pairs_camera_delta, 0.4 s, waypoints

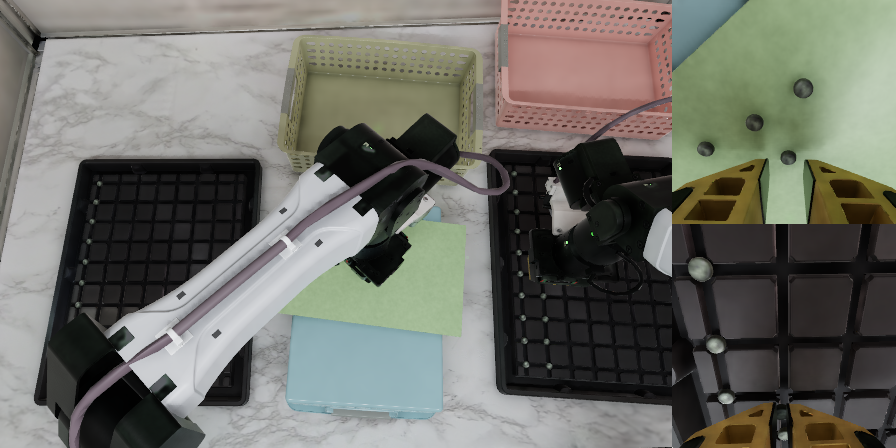R 300 69 666, 1 34 94, 100 4 -3, 7. L 33 41 604, 1 32 95, 71 66 -23, 18. Camera 694, -1 -32 -95

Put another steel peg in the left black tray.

R: position x=+2 y=-1 z=+4 rotation rx=+0.7 ry=-0.2 rz=-0.2 grip=-5 | L: position x=-2 y=+4 z=+7 rotation rx=-0.3 ry=-0.1 rz=-1.0 grip=+1
